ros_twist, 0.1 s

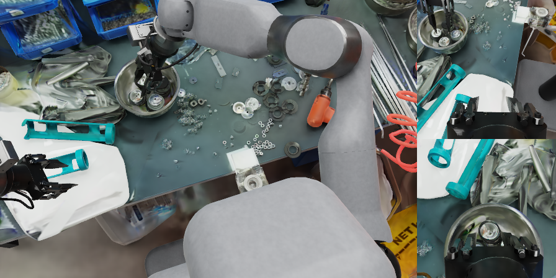R 568 54 82, -4 45 -89, 100 7 0, 43. L 356 256 187, 10 -46 -88, -97 -23 1, 49. Camera 59 27 1076, 30 -10 -95, -31 -95 0

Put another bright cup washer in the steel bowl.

right_twist: {linear: {x: -0.077, y: -0.202, z: 0.042}, angular: {x: -0.23, y: 0.02, z: -0.64}}
right_gripper: {position: 0.044}
left_twist: {linear: {x: 0.000, y: 0.000, z: 0.000}, angular: {x: 0.00, y: 0.00, z: 0.00}}
left_gripper: {position: 0.050}
